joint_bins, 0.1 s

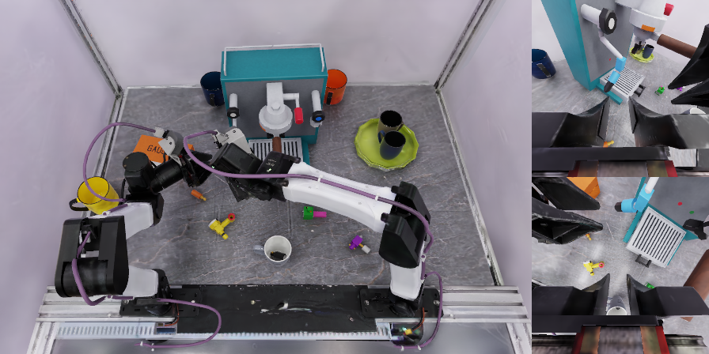R joints 63 109 99 -46 25 24, 256 85 176, 59 28 -76, 50 -86 7, 33. L joints 3 80 25 50 55 -5, 335 180 163, 61 -79 -6, -77 -61 18, 35. Camera -162 11 952, 49 3 -87, 1 -100 -2

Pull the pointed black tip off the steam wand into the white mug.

128 131 128 140 138 128 103 129 135 130 135 133 130 104
